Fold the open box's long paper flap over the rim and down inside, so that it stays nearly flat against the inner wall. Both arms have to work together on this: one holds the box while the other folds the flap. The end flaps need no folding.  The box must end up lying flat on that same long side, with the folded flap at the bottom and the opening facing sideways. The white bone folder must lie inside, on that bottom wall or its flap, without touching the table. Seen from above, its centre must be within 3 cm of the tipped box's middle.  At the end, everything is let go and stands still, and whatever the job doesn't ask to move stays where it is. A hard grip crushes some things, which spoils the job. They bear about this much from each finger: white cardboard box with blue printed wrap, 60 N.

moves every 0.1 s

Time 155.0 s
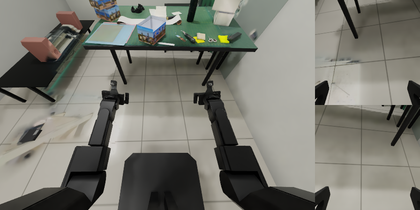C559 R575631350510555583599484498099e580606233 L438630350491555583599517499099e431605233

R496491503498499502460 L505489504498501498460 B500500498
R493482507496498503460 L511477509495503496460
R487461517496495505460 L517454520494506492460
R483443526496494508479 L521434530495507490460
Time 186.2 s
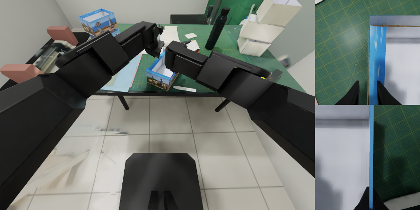C560 R527606365514595526588500452002e568553305 L499595387520592534588498453022e442545308

L503516496
L503516496
L503519495
L504521495498501502500
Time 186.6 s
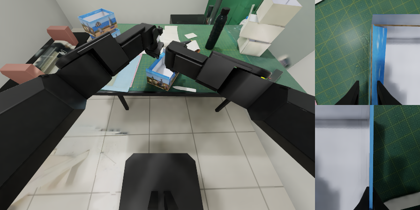C560 R527606365514595526588500452002e568553305 L498596388521591535588498453022e442546308

L504522494498501503500
L504521494498501503500
L506516493498501502500
L508511494
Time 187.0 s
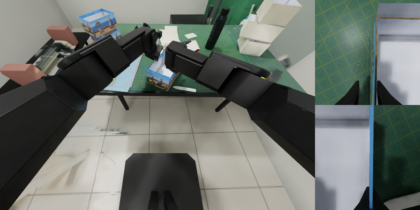C560 R527606365514595526588500452002e568553305 L497600388519592534589498454022e443547308

L509508495
L509508495
L509508495
L509508495
L508507495
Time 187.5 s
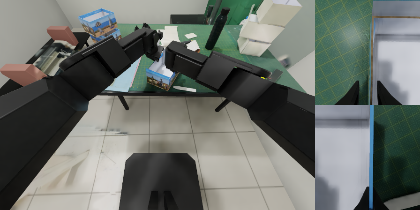C560 R527606365514595526588500452002e568553305 L499601387519592533588499453022e444547308

L505505497
hold
hold
hold
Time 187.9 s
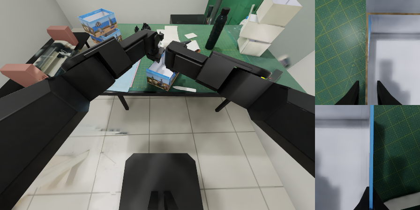C560 R527606365514595526588500452002e568553305 L499602386519593533588499453022e445547308

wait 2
L500495500
L500491500
L499479500501501500500
L498469502
L494457504
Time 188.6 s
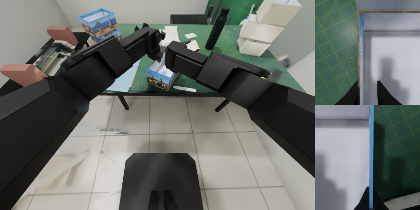C560 R527606365515595526588500452002e568553305 L501598385517594531588499452022e444546308

L483451507
L483462506
L476469508
L471471507
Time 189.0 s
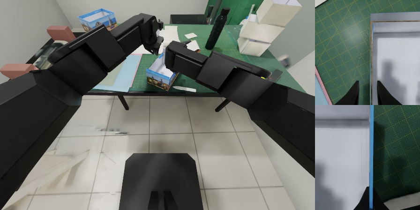C560 R527606365515595526588500452002e568553305 L496588386517593531587500451022e439542308

L467470510
R500499500 L461471514
R500498500 L461476514
R500497500 L457479514
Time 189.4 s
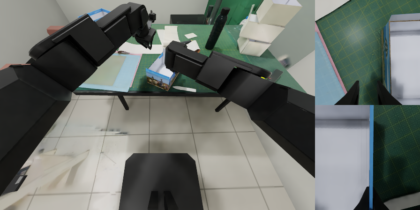C560 R527606365514595526588500452002e568553305 L486581389519593532586501449022e433538308

R500498500 L464483512500497499500
R500494501499498498500 L461484509500496499500e479483497
R500489503499496497500 L461483506e476484495
R502486506500496496500 L457483507502498501500
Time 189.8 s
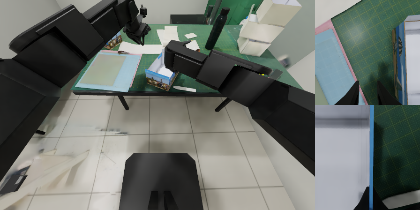C560 R527605365515596525589497455002e568550306 L476577391519593532586500450022e427534307

R503481511499493494500 L459486494502497499500
R503476515497489491500 L464489481503498498500
R507478515500494492500 L478490482503501498500
R505479515501494492500e492466509 L482493478502501497500
